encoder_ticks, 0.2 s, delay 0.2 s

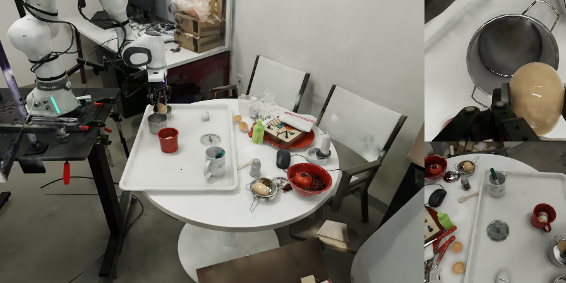R joints -3 23 6 -147 -19 169 61, 430 43 124, -1 -1 -100, 65 76 -1, 44. Camera 644 -1200 828, 2 81 -59, 100 -2 0
2008,2305,2112,377,1830,3968,2746,44

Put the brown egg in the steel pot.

2015,2310,2098,359,1813,3994,2758,3
